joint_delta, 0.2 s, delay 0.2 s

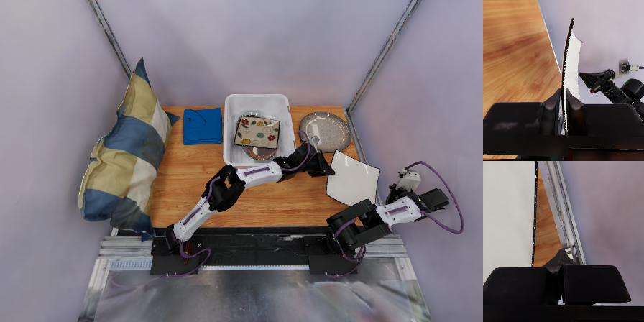R joints -71 66 44 -34 -34 -48, 153 -541 117, 66 -26 -70, -27 -96 10, 0. L joints -62 138 113 5 13 -65, 264 -321 155, 24 -91 -34, -25 -39 89, 7. Camera -168 54 963, 51 -1 -86, 0 -100 1

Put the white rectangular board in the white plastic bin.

L548417483356525561493
